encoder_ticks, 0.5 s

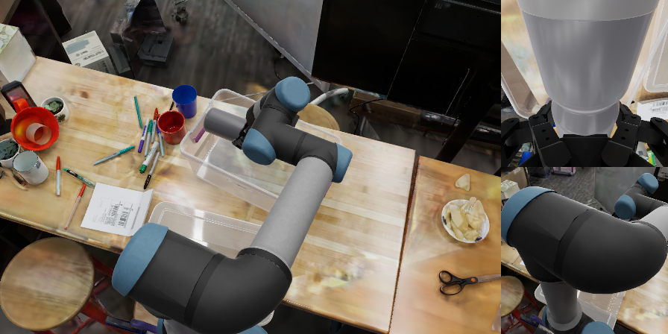R joints -191 -89 109 -113 -62 89, 527 155 244, 13 45 -89, -98 17 -6, 67. Camera -116 -39 1270, 46 12 -88, 26 -97 0
-120,1041,3284,762,1339,3065,67

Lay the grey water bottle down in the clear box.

-152,1164,3422,537,1361,3068,27
